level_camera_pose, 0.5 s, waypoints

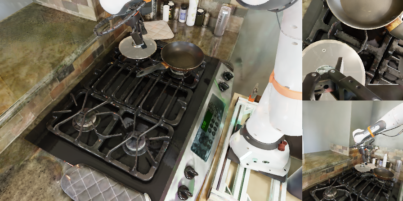R -25 517 731, 40 91 7, -1 8 -100, 88. Camera 685, 0 79 61, 100 0 0
R494629433540591507499508400088

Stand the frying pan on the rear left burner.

R502631419546586523537505407089
